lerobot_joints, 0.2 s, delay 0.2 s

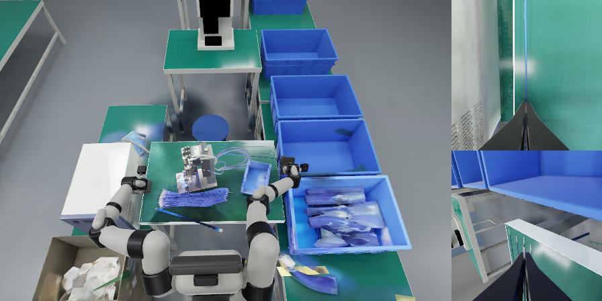R joints -45 -13 94 -55 18 47 7, 599 -393 67, 79 -6 -60, -60 9 -80, 1. L joints -37 54 -48 -77 78 46 12, 468 374 14, 31 3 -95, 1 -100 -3, 1. Camera -90 -46 1288, 53 -2 -85, -3 -100 0
{"right_j1.pos": -45.5, "right_j2.pos": -13.4, "right_j3.pos": 94.2, "right_j4.pos": -54.7, "right_j5.pos": 17.8, "right_j6.pos": 46.7, "right_j7.pos": 6.8, "right_grip.pos": 2, "left_j1.pos": -37.3, "left_j2.pos": 54.5, "left_j3.pos": -47.6, "left_j4.pos": -76.8, "left_j5.pos": 77.8, "left_j6.pos": 45.7, "left_j7.pos": 12.1, "left_grip.pos": 1}

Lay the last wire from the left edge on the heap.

{"right_j1.pos": -45.5, "right_j2.pos": -13.4, "right_j3.pos": 94.2, "right_j4.pos": -54.7, "right_j5.pos": 17.8, "right_j6.pos": 46.7, "right_j7.pos": 6.8, "right_grip.pos": 0, "left_j1.pos": -37.8, "left_j2.pos": 59.2, "left_j3.pos": -49.1, "left_j4.pos": -84.0, "left_j5.pos": 82.7, "left_j6.pos": 44.2, "left_j7.pos": 16.1, "left_grip.pos": 0}
